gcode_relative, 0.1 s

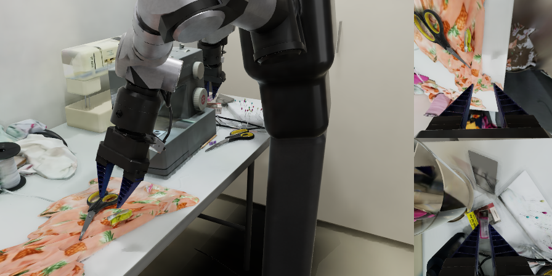R 324 -500 68, 5 -34 -94, -99 11 -9, 21. L 281 393 121, 21 22 -95, -93 34 -13, 49. Camera -129 1082 586, 26 -88 -39, -96 -28 0

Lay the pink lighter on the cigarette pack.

T1 G91 G1 X0.7 Y-0.2 Z-5.4 A0.3 B0.4 C0.3 S0.0
T2 G91 G1 X0.0 Y0.0 Z0.0 A0.0 B0.0 C0.0 S50.3
